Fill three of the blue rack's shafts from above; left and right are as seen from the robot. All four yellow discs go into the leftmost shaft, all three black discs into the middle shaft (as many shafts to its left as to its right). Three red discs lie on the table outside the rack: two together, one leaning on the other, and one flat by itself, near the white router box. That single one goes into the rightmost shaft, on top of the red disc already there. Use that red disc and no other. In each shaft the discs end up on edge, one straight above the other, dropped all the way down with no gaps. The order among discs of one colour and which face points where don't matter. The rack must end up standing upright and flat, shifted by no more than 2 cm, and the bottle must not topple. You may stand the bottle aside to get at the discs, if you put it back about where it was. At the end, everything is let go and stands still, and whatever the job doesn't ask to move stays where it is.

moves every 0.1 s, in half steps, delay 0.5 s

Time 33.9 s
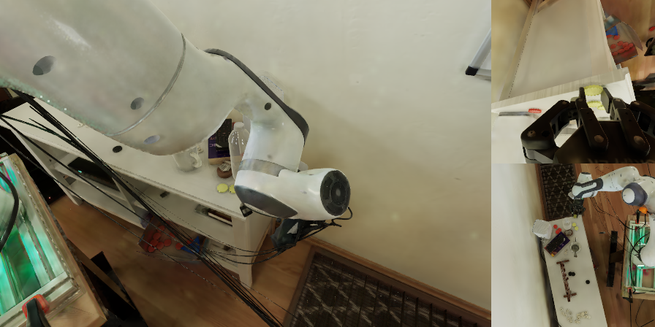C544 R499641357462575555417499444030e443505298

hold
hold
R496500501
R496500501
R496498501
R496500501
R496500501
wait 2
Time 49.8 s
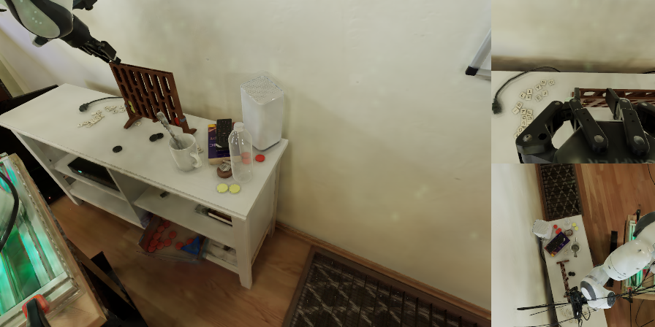C544 R388580458525581554591501458045e393448349

R502496496497506500500
R505490493494510502500
R512482486490518503500
R518476478486524501500
R531472462483532501460
R540470448480536500460
R549474433478540502460
R558478421478542505470
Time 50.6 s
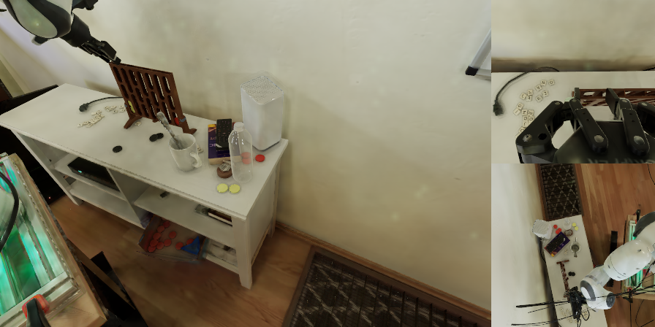C544 R388580458525582552589502454045e392448349

R563486412478542505480
R565492408478542507490
R564498404479540509500
R560502402480540510500
R543500423485526507500
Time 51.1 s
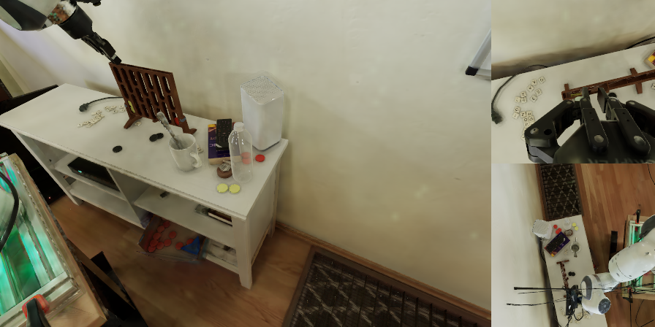C544 R393579453528589535575502434015e388446346

R541502422487526506500
R541504419486528508500
R534502430488522507500
R539504423489524509500
R540508418487528510500
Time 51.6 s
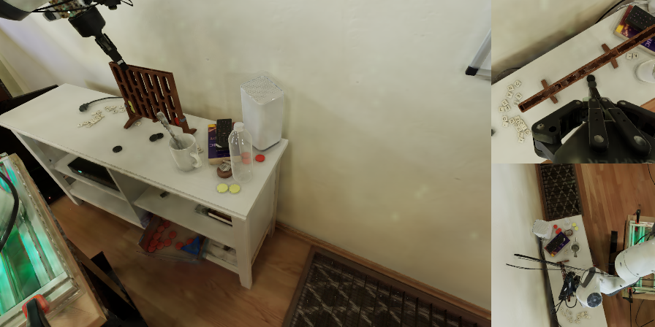C544 R405580440525596515553499415000e384443342

R535506424489524509500
R537508417490524510500
R540512412491526512500
R537510417490524510500
R539512413491524512500
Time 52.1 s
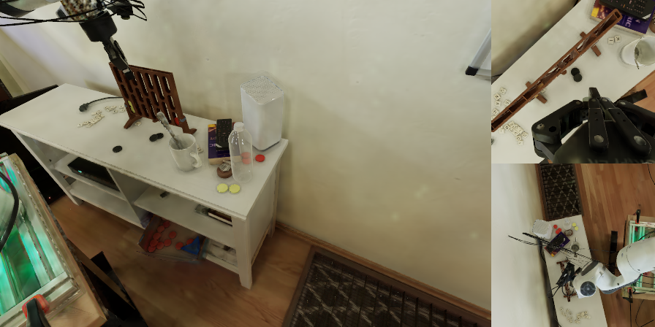C544 R412583428518598505536498407000e383442339

R539514411493526513500
R534512417494524512500
R536514413496526514500
R536516410496526514500
R531514417496524514500
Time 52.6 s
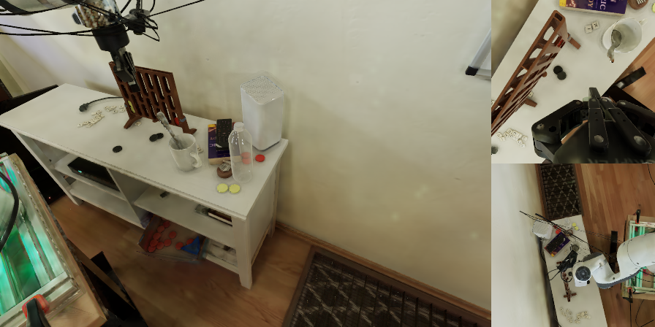C544 R419587416507600498518497402000e383441337

R533518416497524515500
R533522416499526518500
R526520426501524517500
R527526425504526518500
R530530425505528519500
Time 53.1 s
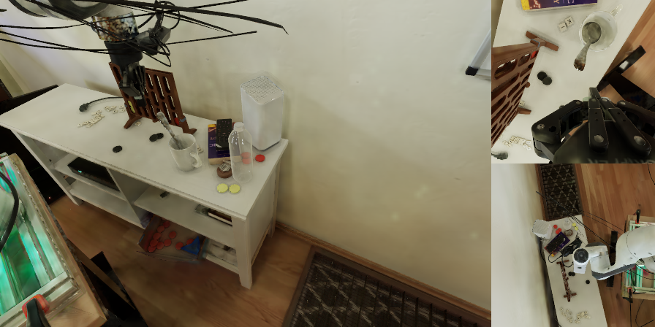C544 R426591402496600496498496400000e385441335

R526526436504524518500
R530530435506526518500
R534534437508530519500
R531528452510524515500
R542532457512528516500
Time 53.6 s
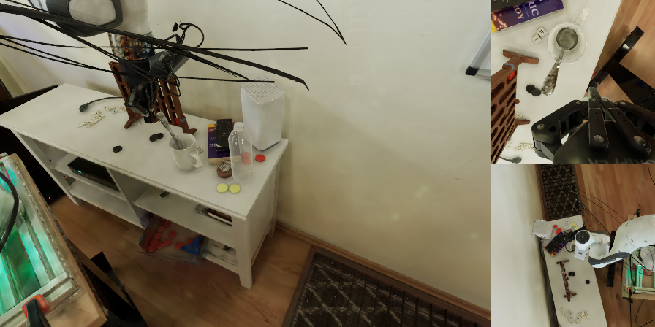C544 R433595388485599499479496402000e390442332

R549534459514530517500
R543528471513524513500
R551534475516528513500
R559540479517532515500
R550530489516526510500
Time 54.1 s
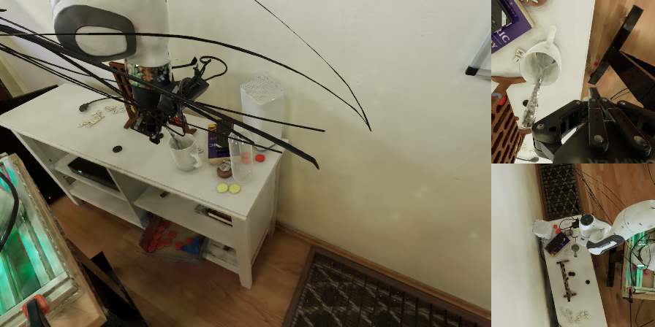C544 R439602375476597505461495408000e399445327

R561536493516528510500
R567540498517532509500
R558532503515526506500
R567538508517528505500
R574544513518532506500
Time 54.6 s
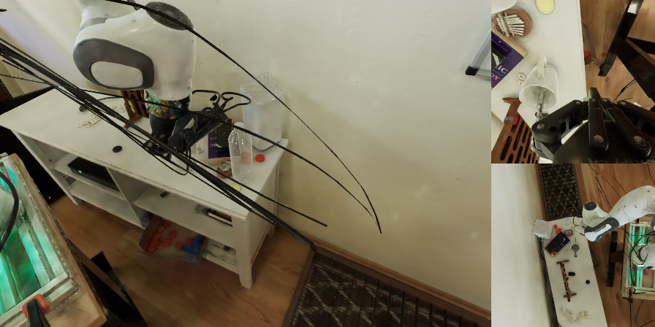C544 R447608367470594517442496418000e410450320

R568536515515528503500
R573542521515530503500
R579546526517534502500
R574540529515532503500
R568544531512530503500
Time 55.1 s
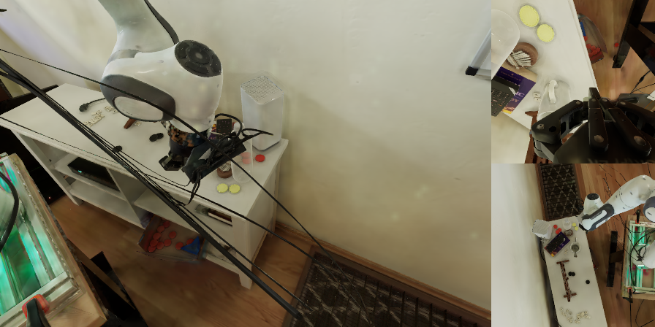C544 R457616364469590529427497431000e420459314

R562542533512528503500
R554538533510524503500
R549532530508522501500
R544524527508518501500
R539514523507516499500
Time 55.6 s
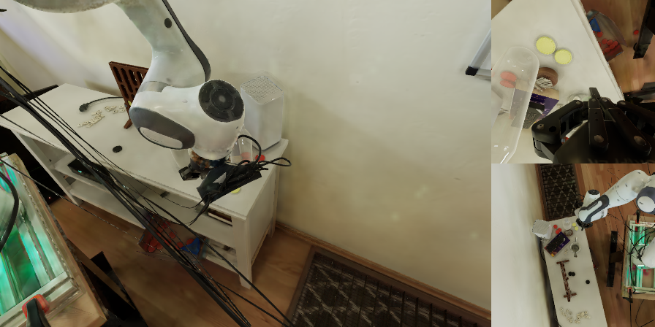C544 R467625365473587541416499447000e430469308

R532510518504510499500
R527506515503506498500
R521506511503504498500
R520506510
R519508508
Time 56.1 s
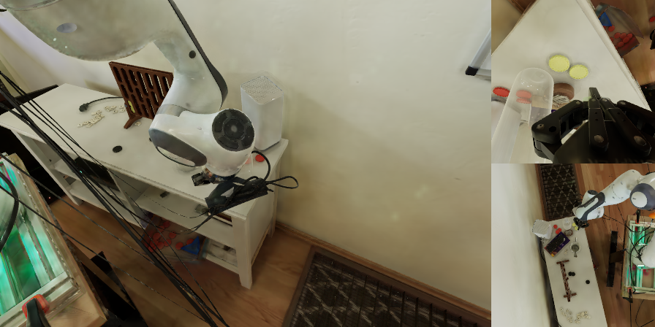C544 R473633369476584548409498458000e436479306

R519504508
R519500508
R517494509
R517490509
R517488509
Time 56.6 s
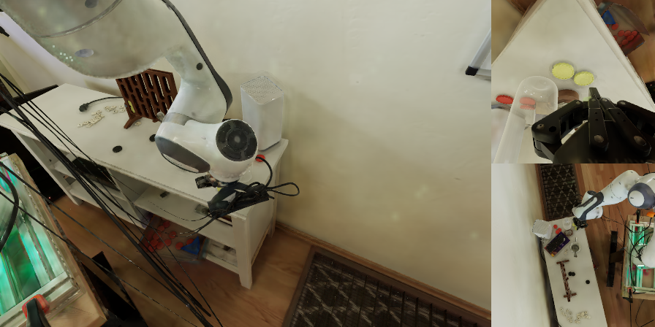C544 R475637370477584550408497461000e438483305

R517488509
R515488509
R508490507
R504490505
R501492502
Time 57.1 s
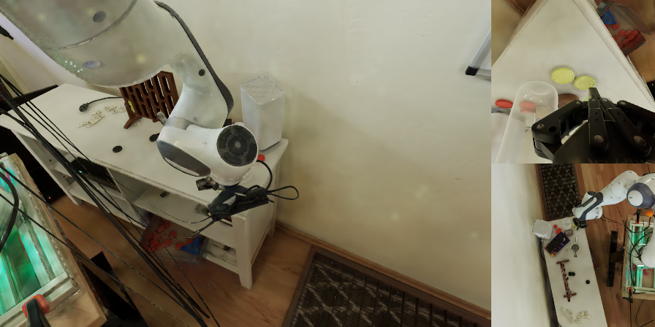C544 R475639370477583550408497462000e439485305

R499494498
R498494497
R498496497
R498496497
R498496497
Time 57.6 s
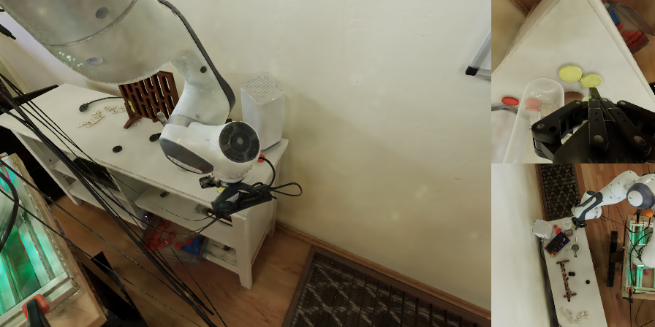C544 R477638371478584550408499462000e439485305

R496498498
R495498497
R493498498
R494498499
R494498499
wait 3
R503506500
R504512499
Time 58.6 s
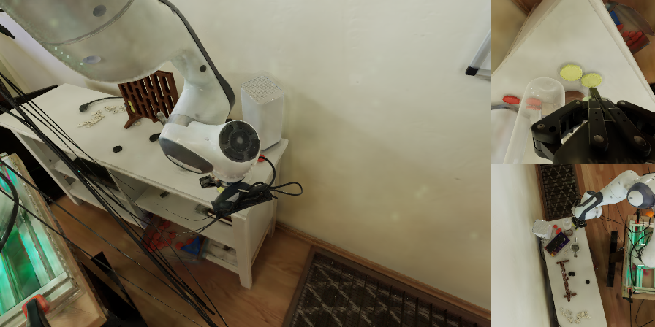C544 R477637371478584550408500461000e438485305

R504514499
R504520499
R504524499
R503528500
R502532499
R504532499
R508528497
R510526497
R510524497
R512524499
R512524499
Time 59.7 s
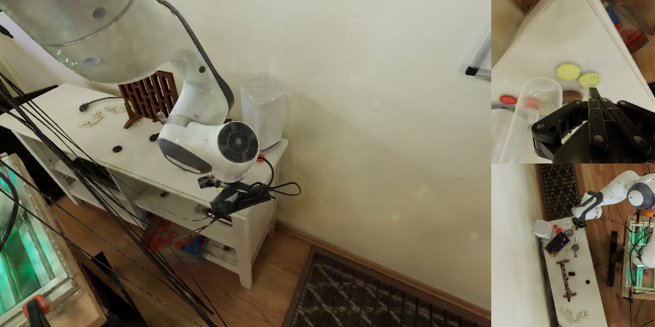C544 R476638371478583550408499461000e438485305

R512522499
R510516500
R507510502
R506508501
R504508502
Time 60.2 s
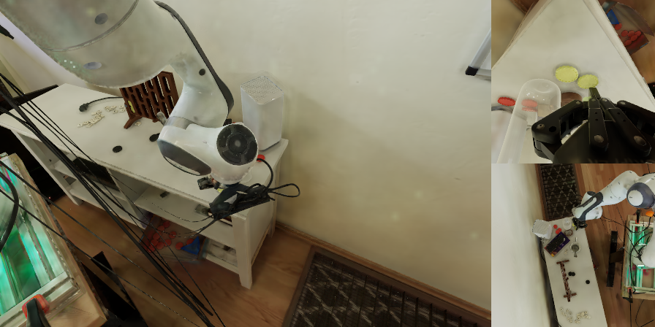C544 R476639371478583551408499461000e439486304

R492508499
R483508495
R477508493
R474508493
R470508491
R463508489
R457508488
R453508486
R449508484
R450508486
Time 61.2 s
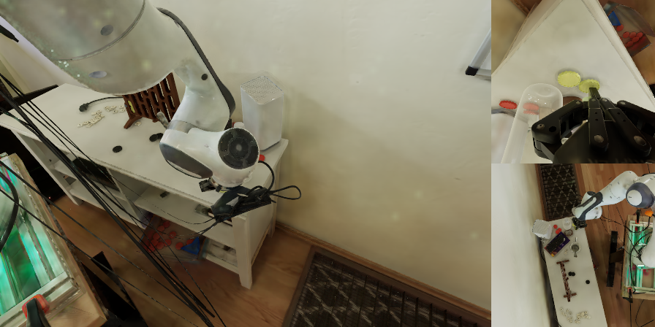C544 R477640370479583551408500461000e439487304

R454508488
R457508488
R460508488
R460508488
R460508488
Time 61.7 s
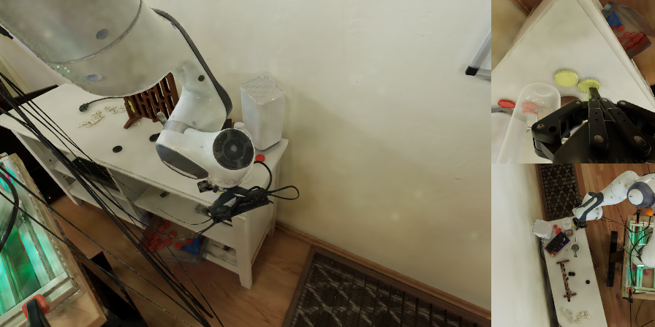C544 R476640370480584551408501462000e439487303

R460508488
R460508488
R479490493
R499470498
R499464498498500504540
R497460500498500504540
R497466500509500508540
R496474501521500514536
R497482500526500517526
R503486500523500513516
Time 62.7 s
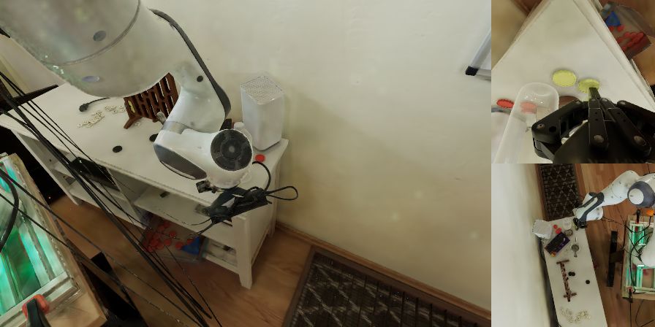C544 R475640370480584551408501462002e439487302

R502490506517502509506
R498490514512500506500
R496486521508498504500
R496484521507498502500
R497482515505498503500
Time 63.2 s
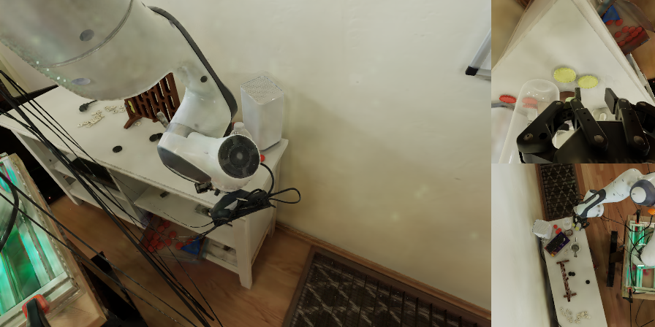C544 R476638368476580556408500461046e438487299

R497484510
R498488501
R498492497
R498496497
R498496497
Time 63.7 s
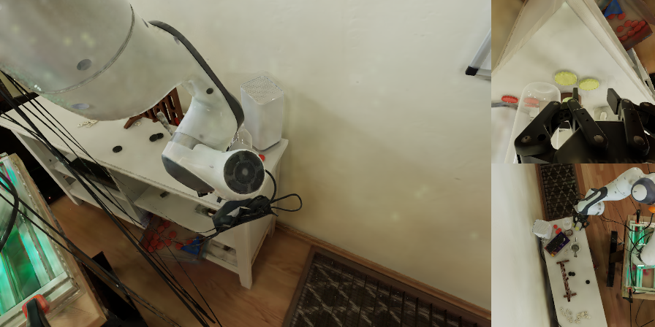C544 R476638369475577559408500461049e438490296

hold
hold
hold
hold
hold
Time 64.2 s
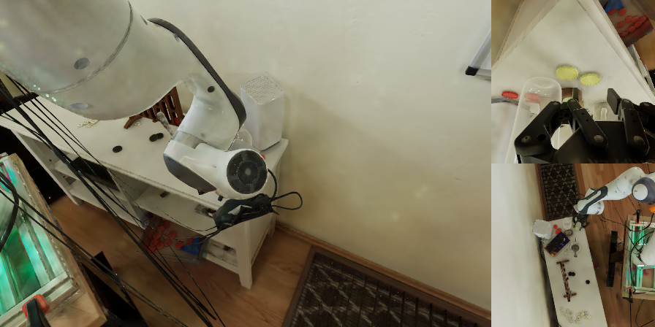C544 R476637369474575561408500461049e438490295

hold
hold
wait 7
R504494502500514500460
R505484503500526500460
R507492502500532497460
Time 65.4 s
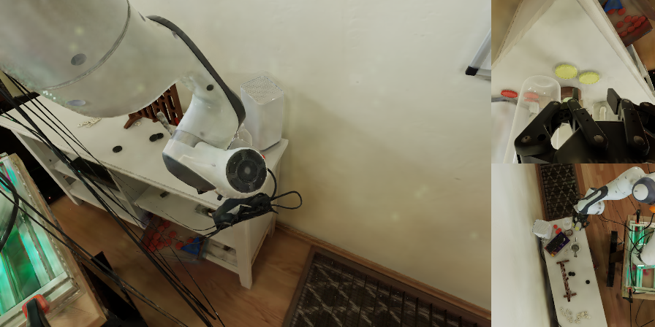C544 R476636369474575561408499461049e438489295

R506500501500530497465
R504512499500528497475
R506516501500524497486
R508514504500518497500
R508512507502510499500
R511510507503506498500
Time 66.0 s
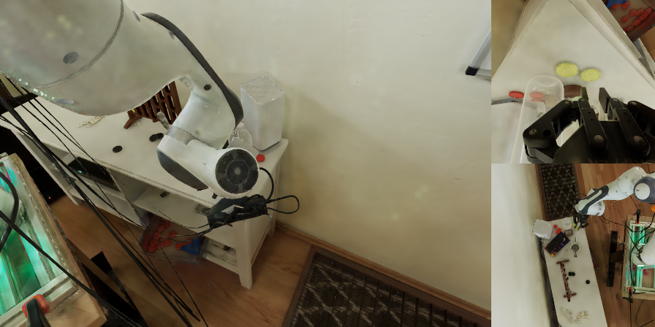C544 R476635370480575563404499471019e437488294

R512508509502506496500
R512508509502506496500
R509508508
R505506503
R504504502
